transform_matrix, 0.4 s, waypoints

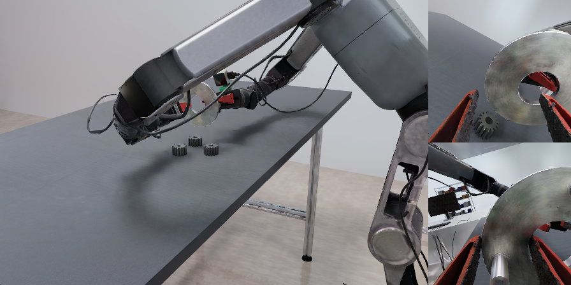R 293 62 144, 7 98 16, 97 -3 -25, 43. L 378 110 122, -2 -100 -1, -89 2 45, 60. Camera -253 1179 437, 42 -85 -32, -90 -44 1
right matrix: 0.246 0.967 0.072 0.293 -0.175 -0.029 0.984 0.062 0.953 -0.255 0.162 0.144; gripper: 0.043
left matrix: 0.446 -0.895 -0.025 0.378 -0.016 0.020 -1.000 0.110 0.895 0.446 -0.006 0.122; gripper: 0.060

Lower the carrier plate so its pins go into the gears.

right matrix: 0.234 0.970 0.059 0.290 -0.199 -0.012 0.980 0.065 0.952 -0.241 0.191 0.154; gripper: 0.000
left matrix: 0.446 -0.895 -0.021 0.378 -0.010 0.018 -1.000 0.110 0.895 0.446 -0.001 0.123
